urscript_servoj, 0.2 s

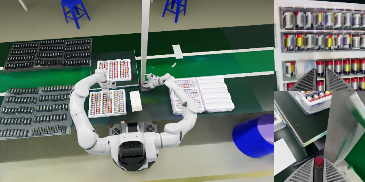R joints -38 -50 -51 -86 34 -43 42, 648 -146 51, 36 53 -76, 82 -57 0, 18. L joints -21 23 139 -70 -51 26 -62, 536 206 45, -15 -1 -99, -99 -1 15, 18. Camera -183 -22 1393, 49 -3 -87, -8 -100 -1
servoj([-0.6548, -0.8796, -0.8870, -1.4984, 0.5886, -0.7513, 0.7259]) # right
rq_move(218) # right
servoj([-0.3706, 0.3998, 2.4265, -1.2194, -0.8901, 0.4506, -1.0871]) # left
rq_move(218) # left

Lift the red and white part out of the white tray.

servoj([-0.6601, -0.8739, -0.8928, -1.4819, 0.5829, -0.7349, 0.7261]) # right
rq_move(227) # right
rq_move(217) # left
